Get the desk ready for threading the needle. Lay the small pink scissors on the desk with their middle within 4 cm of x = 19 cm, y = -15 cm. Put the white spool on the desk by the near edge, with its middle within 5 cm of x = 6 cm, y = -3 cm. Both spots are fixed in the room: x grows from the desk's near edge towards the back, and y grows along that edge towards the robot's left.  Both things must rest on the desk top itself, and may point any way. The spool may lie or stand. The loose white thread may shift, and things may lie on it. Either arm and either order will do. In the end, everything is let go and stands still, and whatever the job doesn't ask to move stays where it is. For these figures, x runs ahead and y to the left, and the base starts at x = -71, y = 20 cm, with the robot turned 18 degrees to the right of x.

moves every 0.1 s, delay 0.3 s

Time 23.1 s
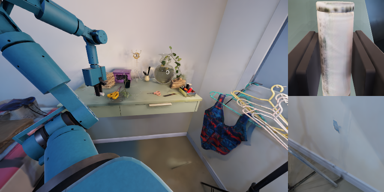C528 R640669226569539561567497426072e535648127 L430572386499600492481492402018e408471326 E547529

L511492502501494500490
L511492502500494500490
L511492502500494501490e499501503
L510493501501495501490e494502503
L511495502501496500490
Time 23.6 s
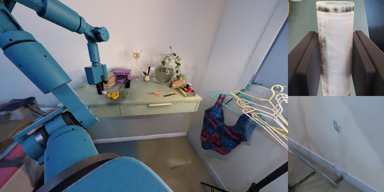C528 R640669226569539561567497426072e535648127 L434569387500600493489493401018e410470326 E547529

L512495502500495500490
L512496502500495500490
L512495502500495500490e497502506
L512495502500495500490e493503507
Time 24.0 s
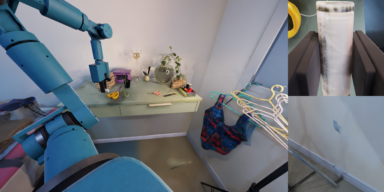C528 R640669226569539561567497426072e535648127 L439566387500600493498493400018e411471327 E547529

L513496503501495500490
L509496502501496500490
L509497501500496500490e494503507
L512497502500495500490e493504510
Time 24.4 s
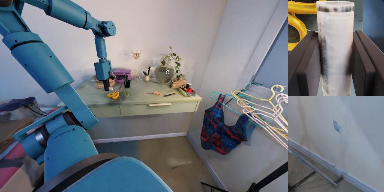C528 R640669226569539561567497426072e535648127 L444564388500600494507494400018e412471329 E547529

L514498502500496500490
L514498502500495501490
L513497503501495501490e499503509
L513497503501495500490e492505511
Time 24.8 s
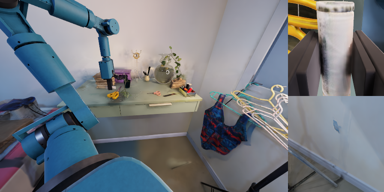C528 R640669226569539561567497426072e535648127 L450563389500600494514494401018e412471331 E547529

L513498502500497499490
L512499501500496500490
L513499502500495500490
L513499502500495500490e496505513
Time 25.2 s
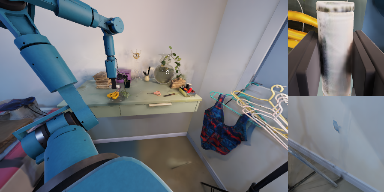C528 R640669226569539561567497426072e535648127 L455561390500600495521495402018e413472333 E547529

L513500502500495501490e492506515
L514500502500496500490
L514499502501496500490
L513499502501495500490e501503510
